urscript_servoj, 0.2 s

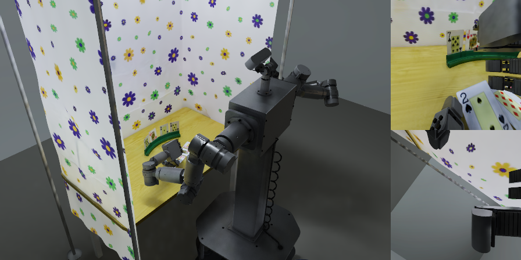R joints -157 40 -64 128 27 75 151, 339 -504 421, 94 -1 -33, -33 -1 -94, 124, tips -60 -29 152, -103 -169 146, -78 -189 142, -6 -90 64. L joints -103 -94 -105 67 -68 -92 -18, 491 132 53, 68 15 -72, 34 -93 14, 59, tips -57 76 133, -70 147 128, -43 163 129, -11 105 33. Camera -549 1265 1280, 49 -67 -56, -81 -59 0
servoj([-2.7356, 0.7030, -1.1206, 2.2258, 0.4658, 1.3093, 2.6339]) # right
rq_move(1) # right
set_thumb([-0.060, -0.029, 0.152]) # right
set_index([-0.103, -0.169, 0.146]) # right
set_middle([-0.078, -0.189, 0.142]) # right
set_ring([-0.006, -0.090, 0.064]) # right
servoj([-1.7902, -1.6402, -1.8280, 1.1692, -1.1895, -1.6092, -0.3175]) # left
rq_move(138) # left
set_thumb([-0.057, 0.076, 0.133]) # left
set_index([-0.070, 0.147, 0.128]) # left
set_middle([-0.043, 0.163, 0.129]) # left
set_ring([-0.011, 0.105, 0.033]) # left

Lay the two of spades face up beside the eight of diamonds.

rq_move(0) # right
set_thumb([-0.060, -0.028, 0.152]) # right
set_middle([-0.079, -0.190, 0.142]) # right
servoj([-1.8264, -1.6324, -1.8328, 1.0926, -1.1831, -1.5925, -0.2793]) # left
set_thumb([-0.057, 0.077, 0.133]) # left
set_ring([-0.011, 0.105, 0.032]) # left
